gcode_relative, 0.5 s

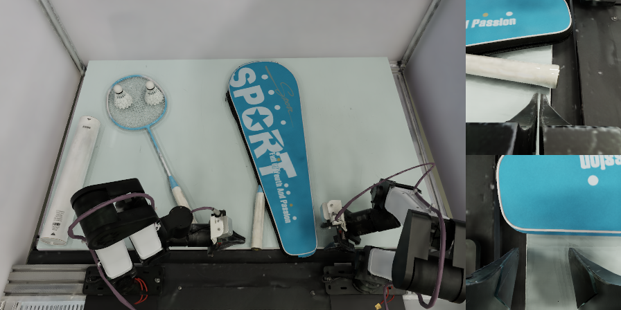R 110 -221 21, -2 79 -61, 100 2 -1, 57. L 99 4 33, 7 -97 -24, -100 -7 1, 0. Camera -183 3 947, 51 2 -86, 0 -100 -2

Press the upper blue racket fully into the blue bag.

T1 G91 G1 X1.1 Y3.9 Z0.4 A0.0 B0.0 C0.0 S56.6
T2 G91 G1 X-4.5 Y-13.4 Z-3.2 A0.2 B0.1 C-0.1 S0.0
